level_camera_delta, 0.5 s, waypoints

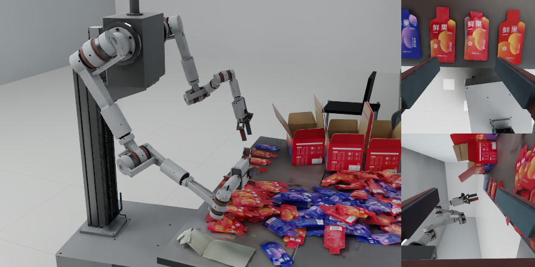R 201 686 1599, 40 -2 91, 2 100 1, 78. L 224 762 2031, 26 96 -9, -37 1 -93, 77. Base. Camera 868, 0 34 94, 100 0 0

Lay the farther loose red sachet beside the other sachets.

R500500500500500500501 L493493502499500500501 B500500500
